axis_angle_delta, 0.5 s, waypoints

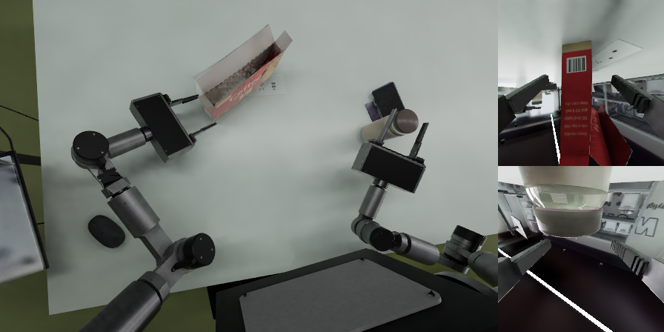R 404 -419 189, 81 -56 19, 57 82 -4, 84. L 566 98 61, 33 -82 -47, 94 35 6, 87. Base. Camera 342 104 723, 6 -15 -99, -22 -97 13

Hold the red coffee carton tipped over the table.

right position: 3.2 3.2 -0.2; rotation: -0.03 0.62 0.78 26.1; gripper: 8.5
left position: 1.3 -3.2 -2.2; rotation: 0.18 0.34 0.92 0.1; gripper: 8.5
base: 0.0 0.0 0.0
